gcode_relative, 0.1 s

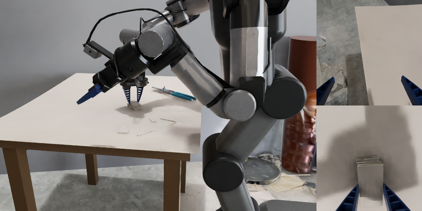R 393 -203 30, 2 2 -100, 83 56 3, 35. L 430 214 196, 78 -13 -61, -15 -99 2, 101. Camera 113 1011 483, 13 -92 -36, -99 -14 0

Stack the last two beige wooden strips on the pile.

T1 G91 G1 X-0.1 Y-0.2 Z0.4 A0.0 B0.0 C0.0 S29.8
